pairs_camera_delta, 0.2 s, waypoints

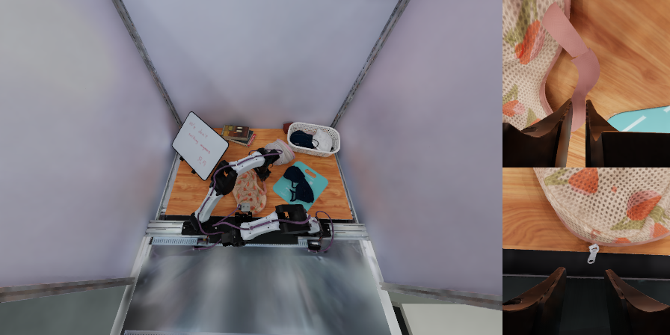R -37 289 913, 0 -33 94, 100 -2 -1, 38. L 70 75 1026, -9 39 92, 85 -44 28, 9. Camera 967, -1 -52 -86

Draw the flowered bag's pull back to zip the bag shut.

R: position x=+3 y=-4 z=+16 rotation rx=-1.3 ry=+2.1 rz=+3.4 grip=+1 | L: position x=+0 y=+0 z=+0 rotation rx=+0.3 ry=+0.0 rz=+0.3 grip=-9
